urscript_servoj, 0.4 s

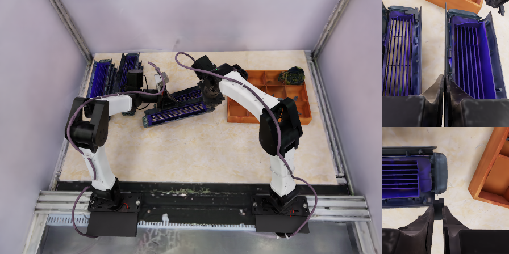R joints 37 113 100 -55 11 19, 365 -59 129, 39 8 -92, 26 -97 2, 11. L joints -11 111 63 9 62 20, 395 83 97, 19 -94 -29, -93 -27 26, 4. Camera -184 -40 956, 48 6 -88, 3 -100 -6
servoj([0.6467, 1.9717, 1.7440, -0.9522, 0.1876, 0.3349]) # right
rq_move(223) # right
servoj([-0.1851, 1.9316, 1.0910, 0.1642, 1.0845, 0.3528]) # left
rq_move(245) # left

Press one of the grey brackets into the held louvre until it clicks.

servoj([0.6599, 1.9397, 1.7054, -0.8194, 0.1939, 0.3376]) # right
rq_move(239) # right
rq_move(255) # left
